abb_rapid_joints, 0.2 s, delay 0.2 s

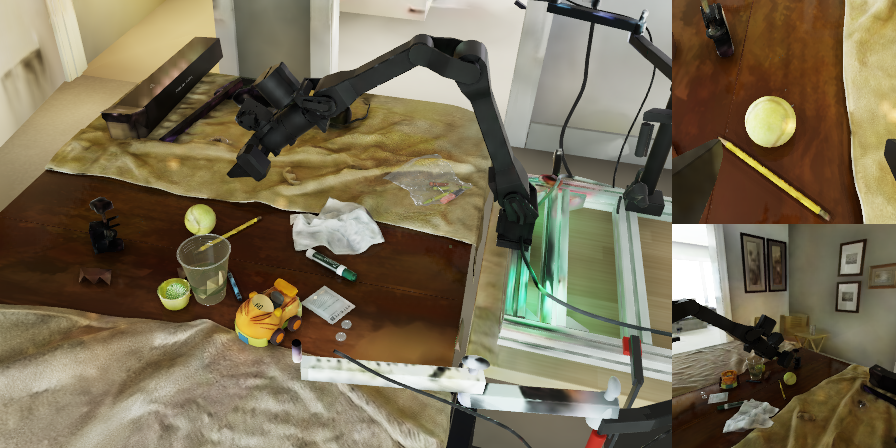R joints 5 114 81 -8 0 0, 545 51 172, 75 7 -66, 9 -100 -1, 86. Camera 53 1079 900, 22 -76 -62, -96 -28 0
MoveAbsJ [5.5,114.3,81.0,-7.7,0.2,0.4], vmax, fine, tool0;
g_MoveTo 86.0;

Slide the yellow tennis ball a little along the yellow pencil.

MoveAbsJ [7.4,129.9,83.9,5.6,-0.2,0.4], vmax, fine, tool0;
